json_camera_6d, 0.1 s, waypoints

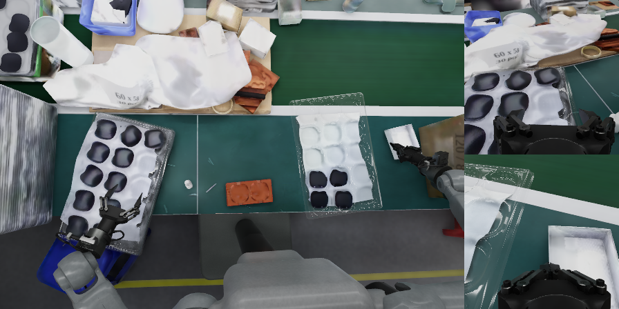R 690 -46 1152, -22 -47 85, 95 -31 8, 3. L -354 122 916, 22 -70 68, 94 33 3, 89. Camera 1128, 5 -8 -100
{"right": {"position": [0.690, -0.046, 1.152], "rotation": [-0.230, -0.824, -0.518, 0.947, -0.312, 0.076], "gripper": 0.003}, "left": {"position": [-0.354, 0.122, 0.916], "rotation": [0.248, -0.636, -0.731, 0.943, 0.331, 0.033], "gripper": 0.089}}

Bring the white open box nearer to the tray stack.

{"right": {"position": [0.692, -0.045, 1.151], "rotation": [-0.235, -0.823, -0.516, 0.947, -0.313, 0.068], "gripper": 0.000}, "left": {"position": [-0.354, 0.122, 0.915], "rotation": [0.248, -0.636, -0.731, 0.943, 0.331, 0.032], "gripper": 0.089}}
